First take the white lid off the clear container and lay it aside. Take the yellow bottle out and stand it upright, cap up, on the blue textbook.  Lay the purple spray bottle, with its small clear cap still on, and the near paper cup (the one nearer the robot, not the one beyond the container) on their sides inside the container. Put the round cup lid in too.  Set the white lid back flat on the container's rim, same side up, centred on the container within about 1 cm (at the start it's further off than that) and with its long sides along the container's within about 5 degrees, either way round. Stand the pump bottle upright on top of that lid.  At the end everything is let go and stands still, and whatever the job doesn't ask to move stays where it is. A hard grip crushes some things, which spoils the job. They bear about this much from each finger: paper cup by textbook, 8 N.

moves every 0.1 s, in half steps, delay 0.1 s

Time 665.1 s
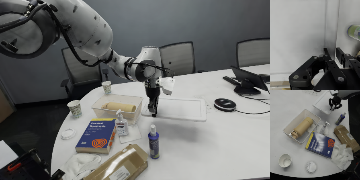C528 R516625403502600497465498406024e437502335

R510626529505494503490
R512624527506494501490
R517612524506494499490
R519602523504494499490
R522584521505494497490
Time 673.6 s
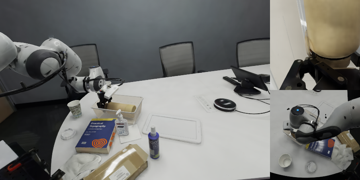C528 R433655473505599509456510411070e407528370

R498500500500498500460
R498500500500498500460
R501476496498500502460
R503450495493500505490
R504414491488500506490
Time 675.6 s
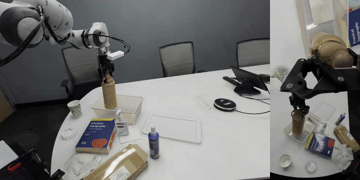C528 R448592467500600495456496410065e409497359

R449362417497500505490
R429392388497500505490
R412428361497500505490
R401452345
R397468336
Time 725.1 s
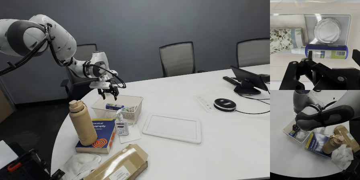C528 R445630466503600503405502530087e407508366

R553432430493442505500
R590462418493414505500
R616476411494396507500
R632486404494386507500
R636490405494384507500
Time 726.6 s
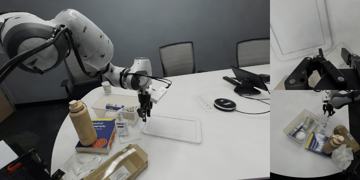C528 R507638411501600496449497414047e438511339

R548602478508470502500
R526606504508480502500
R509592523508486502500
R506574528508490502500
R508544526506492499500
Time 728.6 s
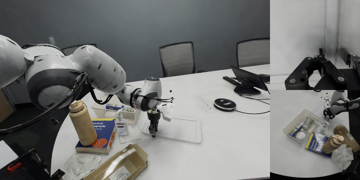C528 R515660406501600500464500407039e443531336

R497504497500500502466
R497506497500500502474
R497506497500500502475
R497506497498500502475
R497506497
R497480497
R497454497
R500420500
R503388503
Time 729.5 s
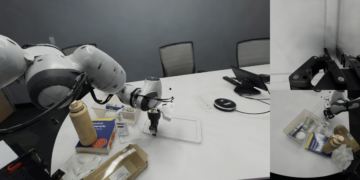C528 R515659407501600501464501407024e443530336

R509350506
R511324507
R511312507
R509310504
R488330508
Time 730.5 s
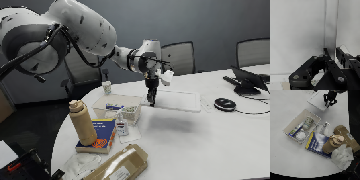C528 R513617420499600502465502406024e438507337

R328494527495502495490
R331494522495504493490
R334490518495504493490
R339488515496504491490
R343488516496502491490
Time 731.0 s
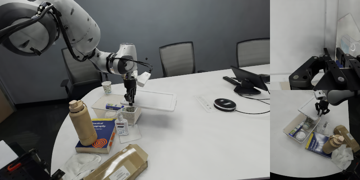C528 R481621432496600502466501406024e431498341

R345488517496502489490
R348488519498502489490
R350490522498502489490
R354490521498502489490
R358490522498502489490
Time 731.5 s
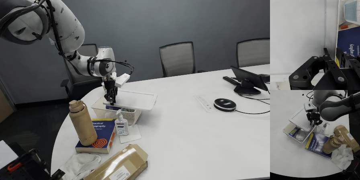C528 R451624442496600502467501406024e423493347

R382488515498504489490
R408484508500504490490
R452480495500504490490
R487476485500504490490
R507476477500504490490
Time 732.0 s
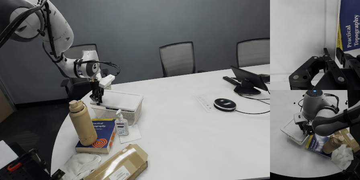C528 R429626449496600502467500406024e416492353

R514476474500504490490
R514476474500504490490
R514476474500504490490
R508478475500502492490
R503482478499500494490
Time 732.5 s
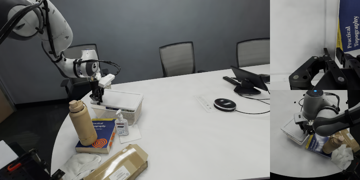C528 R431624448499600502466502406024e415491352

R496490483
R494498490
R495504497
R500508502
R501506504
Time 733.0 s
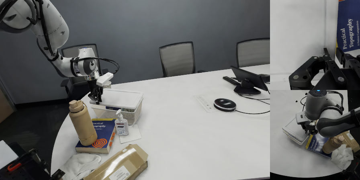C528 R430622445501600502466502406024e414487350

R503506507
R500504508
R500504508
R500504508
R500504508
R500504508
R500504508
R496522509
R494538509
R492550508
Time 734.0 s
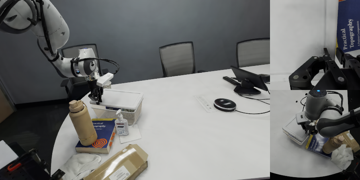C528 R431623446501600502466502406024e414488351

R492556506
R497550505
R501542506
R503524507
R503512505
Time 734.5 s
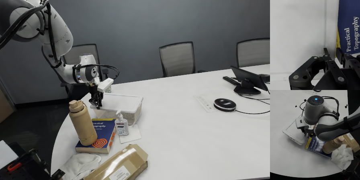C528 R429631446501600502467502406024e415493354

R502508502
R502504502
R502504502
R502504502
R502504502
hold
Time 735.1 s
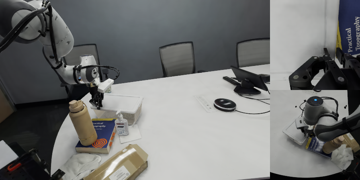C528 R429632446501600502466502406024e415494354

R500502500500502500521
R500500500500502500521
R500500498500500500521
R500500498500500500513
hold
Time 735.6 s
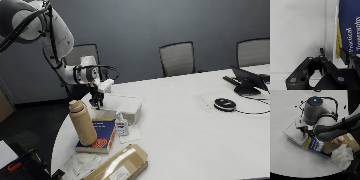C528 R429633447501600502466502406043e415494355

hold
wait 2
R500470498
R500442498
R511410486500516502521
R521386472498530502521
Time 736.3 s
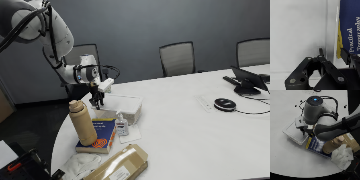C528 R430631448502600503465504406046e415493354

R538368441495558505519
R552360413492578506510
R563376391492596508500
R570394378492606506500
R573426373492614506500
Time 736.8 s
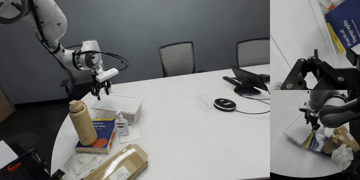C528 R442611443502600503430504429066e413482346

R572452371494618507500
R567470374494620507500
R566478379497620505500
R559486392499610506500
R550492407501600504500
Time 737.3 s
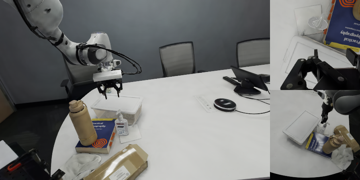C528 R461604424502600499400502495066e411474338

R530522429501576504500
R512550445501554504500
R493578466501532504500
R486602480501518504500
R484606490501508504500
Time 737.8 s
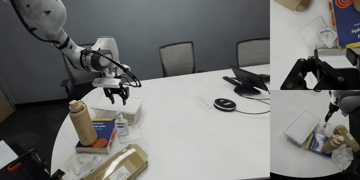C528 R469610414502600499406502535066e413474337

R485602493499504504500
R489568495
R494536499
R500510502
hold
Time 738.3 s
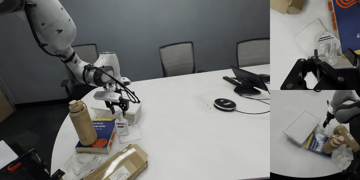C528 R467625413500600500407500537066e417481341

R500496500
R499498496
R495500493
R495500493
R495500493
R495500495
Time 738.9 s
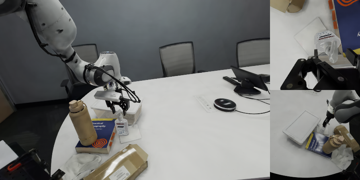C528 R467625413501600500407501537066e417481342

R497500495
hold
hold
hold
hold
R500508500500500500484
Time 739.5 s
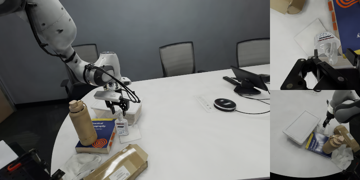C528 R467625413500600499407500537066e417481342

R500520502500498500484
R502530502500498500486
R501540504
R503534507
R508526510
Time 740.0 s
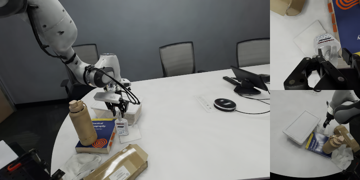C528 R466628412499600498407500537050e418482342

R509516514
R511510515
R511508515505498497460
R510508512505498497460
R508510510504498499460
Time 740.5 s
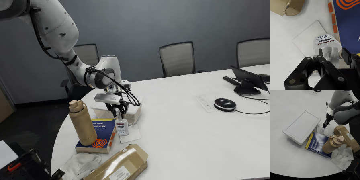C528 R466629412499600498407500537042e418484343

R505510507502498498463
R503506503502498500473
R502504500500498500476
R502480500500498500476
R500454500500498500476
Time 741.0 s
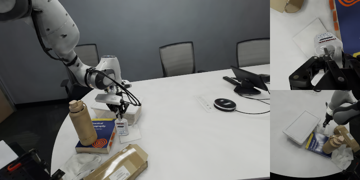C528 R467630413500600499407500537024e418484343

R500420498
R497390495
R492350488
R485322482
R478306481
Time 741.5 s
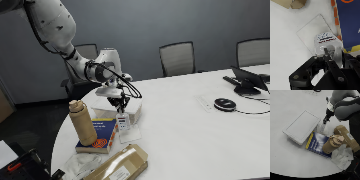C528 R470619416503600500407502536024e416479340

R472302479498500508490
R462334504498500508490
R457368529498500508490
R452426569500498508490
R451472602498500508490
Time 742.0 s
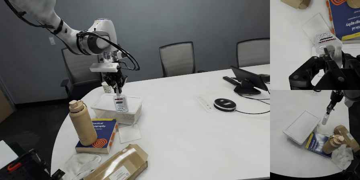C528 R469590419503600500407503536024e408469333

R452508623498502508490
R457530636498504508490
R466538642496504507490
R474538642497504505490
R483528623495504505490
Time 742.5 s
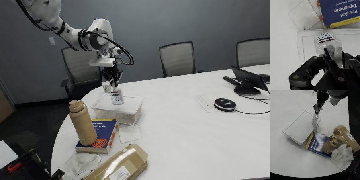C528 R462592441501600501406501535024e409476343

R487520606495504503490
R495506569495504503490
R500496537
R501486515
R502482500
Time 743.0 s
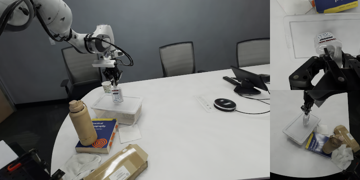C528 R459598457501600501406500535024e411489354

R498478498
R495480495
R495484495
R493490496
R492494498
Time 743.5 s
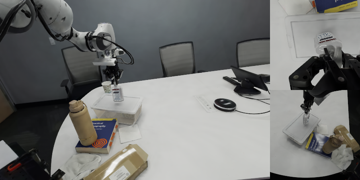C528 R460596457500600499407501536024e411490354

R492496498
R495496497
R498498498
R499498496
R499498496
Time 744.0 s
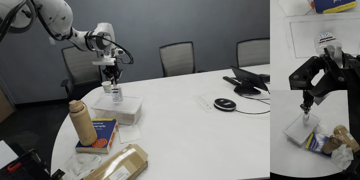C528 R459595457500600499407500537024e411490354

R499498496
R499498496
R499498496
R499498496
R499498496
R499500496
R499500496
R499502496
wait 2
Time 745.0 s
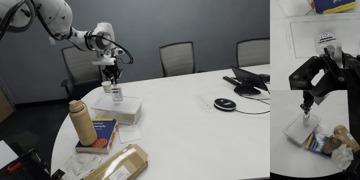C528 R459595457500600499407500537024e411490354

hold
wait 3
R502516502
R502532502
R502540502
R503546507
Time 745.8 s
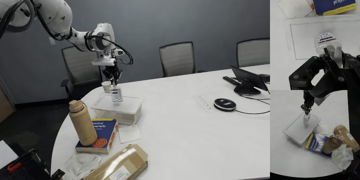C528 R459596456499600498407500536024e411490354

R506538512
R507530514
R509522516
R509516516
R509514516
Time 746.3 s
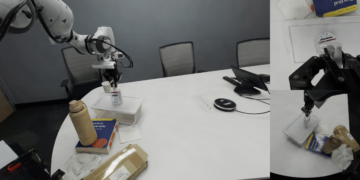C528 R458600455499600497407500536024e411490354

R509514516
R507514514504500499536
R508510512502500498536
R506506508502500498536
R505500505500500500528
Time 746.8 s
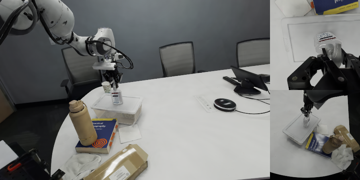C528 R459602456500600499407500536037e411491355

R503498503500500500519
R503498503500500500509
hold
hold
hold
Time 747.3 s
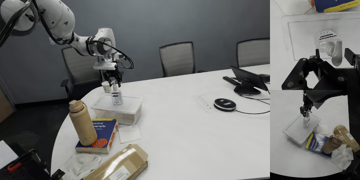C528 R460601457500600500407500536060e412492355

R499500496
R498500498
R498498498
R497498497
R497498497
R497498497
R498468498
R498438500
R498404498
R495380497
R494376474
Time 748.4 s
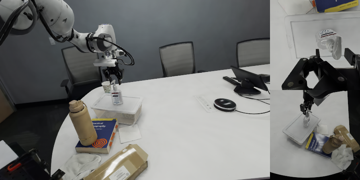C528 R461595457501600499407501537059e411490354

R494382452
R496402434
R496422419
R491454430501498506500
R483476447501496506500
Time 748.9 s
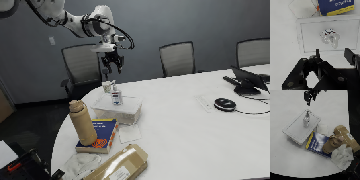C528 R464576452502600499407502538059e409481348

R477492466501496506500
R474500478501496504500
R475500484
R476498487
R482496488
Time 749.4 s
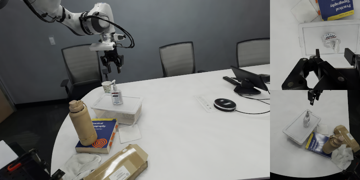C528 R464575448501600498407502537059e408478345

R490496492
R495500493
R498504498
R502506500
R501506504
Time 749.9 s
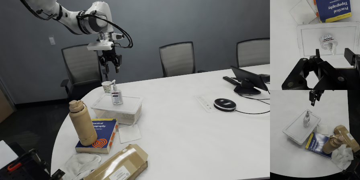C528 R462573446500600499407500536059e407475343

R501504504
R503502507
R503500505
R503500505
R503500505
R503500505
R503500505
R503500505
R503500505
R503500505
R503502505
R501502504
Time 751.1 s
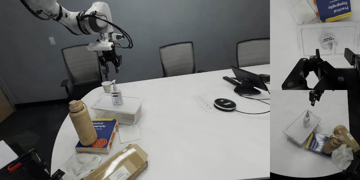C528 R462574446500600500407500536059e407475343

R502504502
R500504502
hold
hold
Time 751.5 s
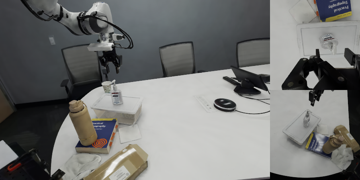C528 R462574446500600500407500536059e407476343

done
